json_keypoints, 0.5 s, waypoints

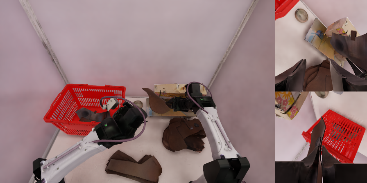R 408 -211 289, 57 31 -76, -82 13 -56, 3. L 314 -7 355, 92 5 -39, 32 -65 68, 40. Camera -68 -22 878, 71 -2 -71, -3 -100 0
{"right": {"points": [339.1, -247.9, 380.1, 417.2, -212.6, 295.3, 398.6, -209.7, 282.4]}, "left": {"points": [203.6, -13.5, 401.3, 323.7, -27.1, 375.4, 304.5, 12.1, 334.5]}}

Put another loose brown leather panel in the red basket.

{"right": {"points": [382.4, -189.0, 379.3, 453.2, -121.4, 309.1, 436.7, -118.4, 298.3]}, "left": {"points": [131.8, -110.2, 427.8, 252.6, -130.6, 444.5, 250.6, -92.6, 398.2]}}
